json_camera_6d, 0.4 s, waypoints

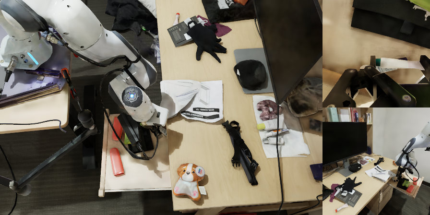R -27 90 1197, 18 37 91, -50 -76 41, 68. Camera 1071, -1 -46 -89
{"arm": {"position": [-0.027, 0.090, 1.197], "rotation": [-0.844, 0.534, -0.047, -0.505, -0.761, 0.407], "gripper": 0.068}}

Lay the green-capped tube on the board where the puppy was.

{"arm": {"position": [-0.027, 0.095, 1.174], "rotation": [-0.854, 0.520, -0.030, -0.486, -0.775, 0.403], "gripper": 0.028}}
